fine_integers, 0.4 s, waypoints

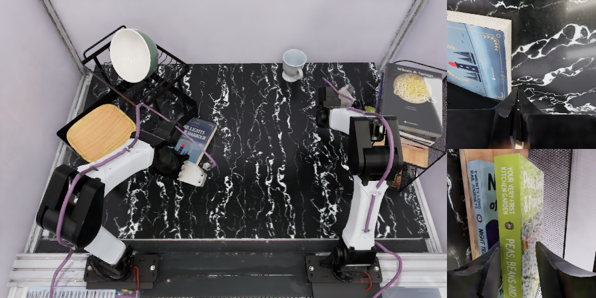R 424 -446 70, 27 -87 -41, -19 -46 87, 39. L 285 194 61, 18 -17 -97, -92 32 -22, 0. Camera -172 10 975, 50 1 -86, 1 -100 -1
42369,-44636,7023,20102,-223,3937,3867,28507,19362,6136,-17611,25145,-3731,0

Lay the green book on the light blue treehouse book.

43805,-41679,7175,20402,-438,4083,3732,28501,19372,6108,-17492,25235,-3696,0
